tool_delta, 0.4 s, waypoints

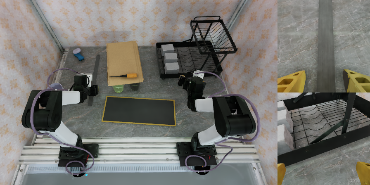R 316 759 523, 21 41 89, 96 9 -27, 96. L -302 827 502, -1 75 66, 100 1 1, 52. Camera 854, 0 87 49, 100 0 0

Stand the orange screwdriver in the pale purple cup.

R500500500 L575511405485503516493
